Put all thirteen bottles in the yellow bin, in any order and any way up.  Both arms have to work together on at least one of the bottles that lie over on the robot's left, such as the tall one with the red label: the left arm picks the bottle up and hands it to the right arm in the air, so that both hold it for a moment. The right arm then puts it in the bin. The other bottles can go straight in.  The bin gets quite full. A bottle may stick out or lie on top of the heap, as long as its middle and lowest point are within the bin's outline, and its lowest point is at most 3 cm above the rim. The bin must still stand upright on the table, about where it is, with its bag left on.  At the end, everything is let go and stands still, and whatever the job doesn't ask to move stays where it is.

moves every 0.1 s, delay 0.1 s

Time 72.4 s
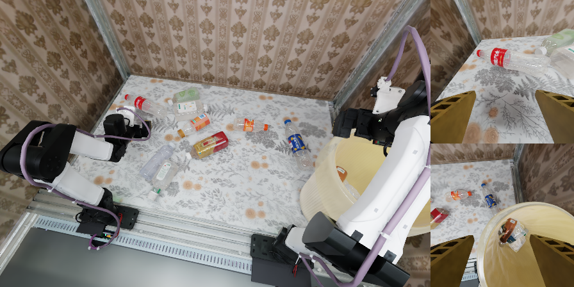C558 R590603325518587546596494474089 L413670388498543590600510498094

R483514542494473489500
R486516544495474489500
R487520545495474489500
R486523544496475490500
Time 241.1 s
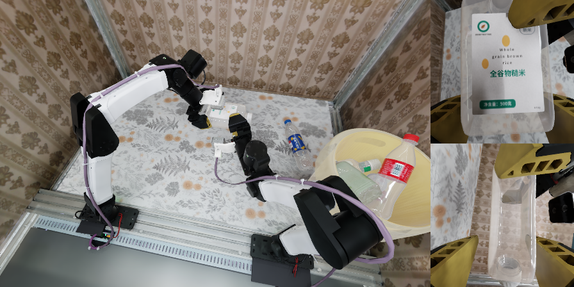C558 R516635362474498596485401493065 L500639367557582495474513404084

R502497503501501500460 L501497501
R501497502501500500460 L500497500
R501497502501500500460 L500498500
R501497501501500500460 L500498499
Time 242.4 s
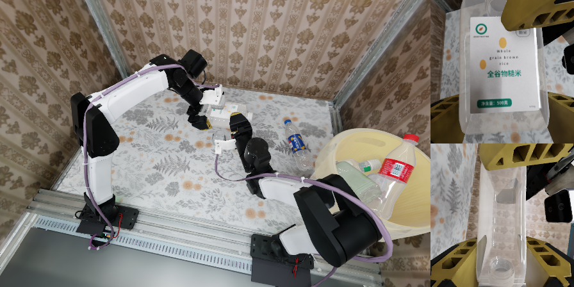C558 R517633363474496596485402492048 L500639367558581495474513404093

hold
L499502501
L499502501
L499502501
L499502501
L499502501
L499502501
L499502501
L499502501
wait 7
R499499500 L491489501
L482477502
L475465501
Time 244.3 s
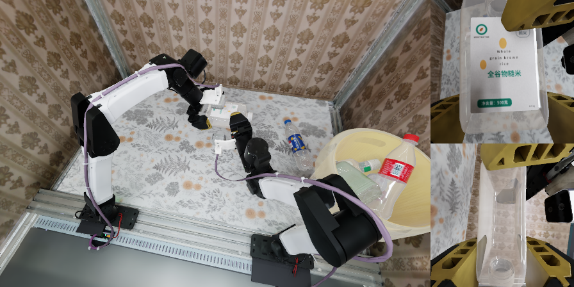C558 R517633363474495596485402491048 L500638367558581495474512404093

L476465501
R506501487499502502490 L475466499
R512501473498503504490 L476466496
R522498468496506510490 L475469496500499499500
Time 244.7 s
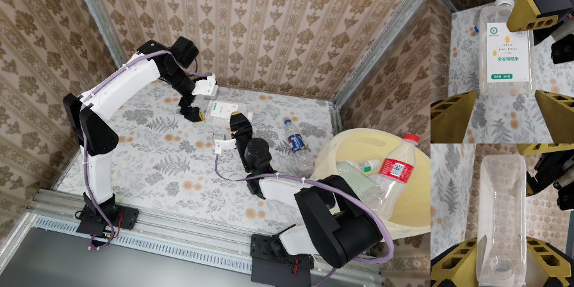C558 R517631362474494596486402490048 L494629369557582497475513404093

R527498471493508515490 L475476496499497499500
R528501480489510520490 L470487495497490498500
R528508484485511521490 L465486495498484496500
R527514487483511522490 L461484496499478494500
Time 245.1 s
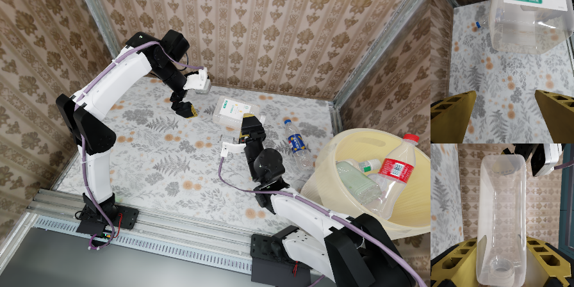C558 R525621352482486597502401486048 L486627369555583497480509402093

R526516489482511522490 L465477504504475491500
R525514490483511523490 L467479509506473490500
R525509490484511524490 L468483511506473490500
R525502490486512525490 L468486512507472491500
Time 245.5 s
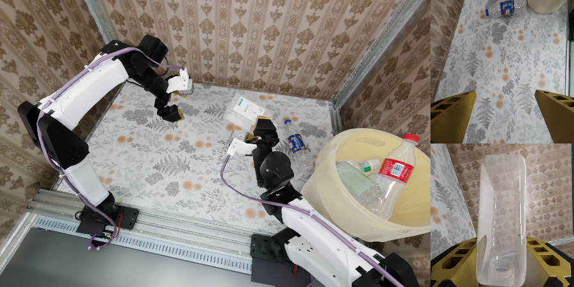C558 R533619348494492599524403493048 L473627367557582506503505400093

R525498490487512525490 L468485513507472491500
R525499490487512525490 L468485513508472491500
R525501489486512525490 L467484514508471490500
R526502488486512525490 L466485513508471490500
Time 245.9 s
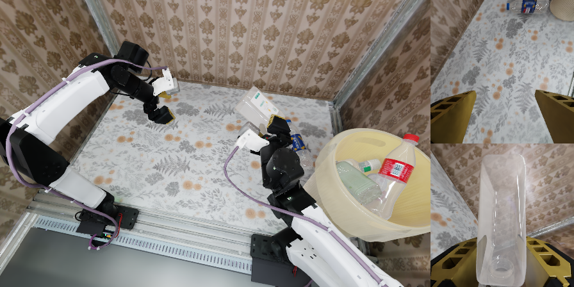C558 R540613344505497600548412495048 L462628368556580521529505405093

R527502487486512525490 L466486513508471490500
R528502487487513525490 L466486513509472491500
R529502486487514524490 L465486512509472491500
R528502485487514524490 L465486512510472491500
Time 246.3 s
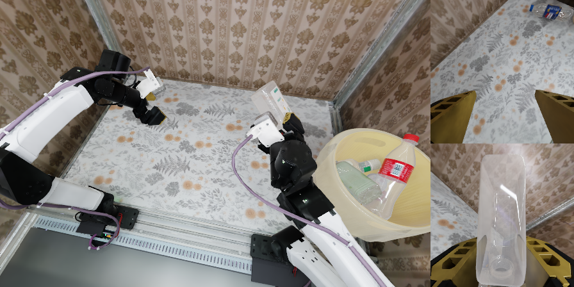C558 R546607340514505599568427494048 L451629369552577537554503416093

R528502484487514525490 L464486512510471491500
R528502483488514525490 L464486512510471491500
R528503483488514525490 L463486513510471491500
R526504483487514525490 L462487513510471491500
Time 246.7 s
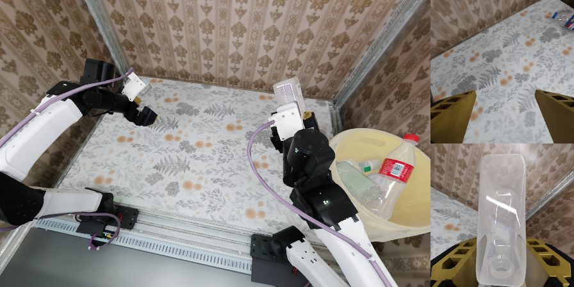C558 R554601336523514596584446488048 L440631370544574551574501433093

R524505483487513525490 L462487512510471492500
R521506483487512525490 L474485511510479494500
R519511485486511525490 L484483510510486495500
R517514485485511526490 L492482509510492497500
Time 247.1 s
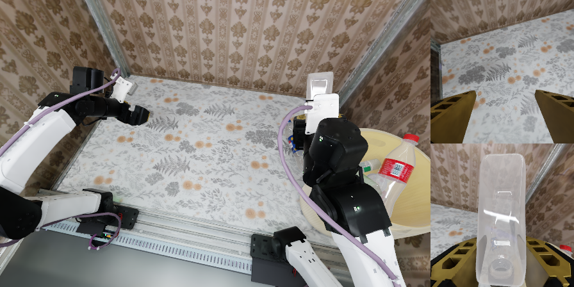C558 R564593330533523592592469475048 L431632371535572561588498452093

R517513484485511526490 L494483507509495497500
R517514483486511527490 L495483506509496498500
R516515482486511527490 L495484506509496498500
R515519482486511527490 L497485505508497499500
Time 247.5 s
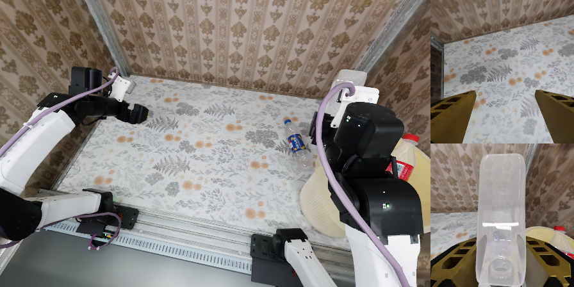C558 R572589325539535585592490462048 L430631372534570563589498455093

R513520482486510527490 L498490505506498499500
R513523482487511528490 L499495504503499500500
R513524482487511529490 L499499502
R511527483488510530490
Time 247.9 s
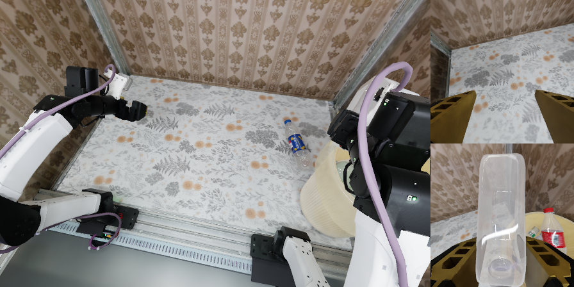C558 R580588319543548576585508447048 L429627373533565568590500457093

R510528483488510531490
R507532484489509531490
R505533485490508532490
R503536487491508533490
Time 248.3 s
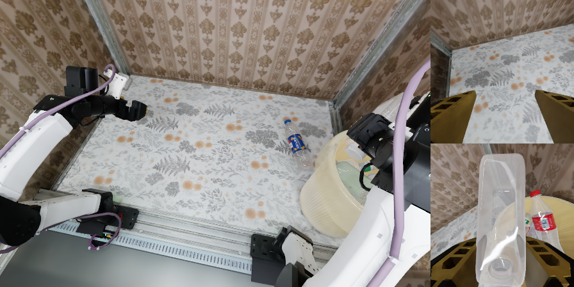C558 R589592313543562566571522433048 L429627373533565569590500457093

R502536488492508533490
R500537490492507534490
R499537491493507535490
R494537494495504527490
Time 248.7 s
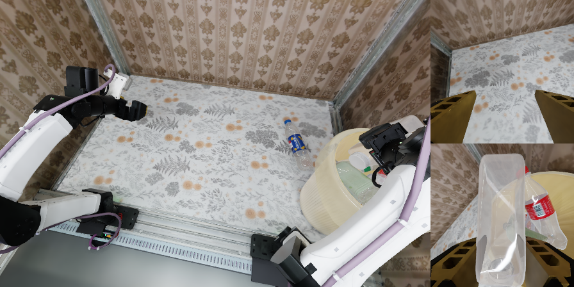C558 R595600310533576556554534423048 L429627373533565569590500457093

R488538497497501520490
R483532497498499514490
R486525498499499510490
R492513500500499506517
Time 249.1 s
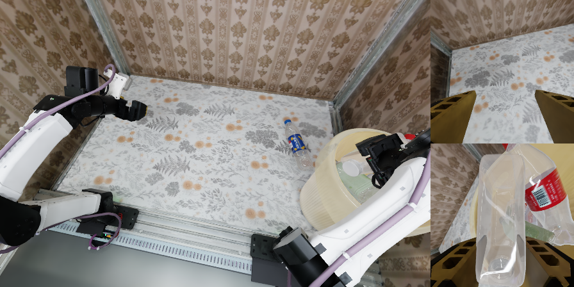C558 R595610309522582552546539420048 L429627373533565569590500457093

R494510500500500506517
R494508500500500506515
R493509499499500507500
R492510499499500507500
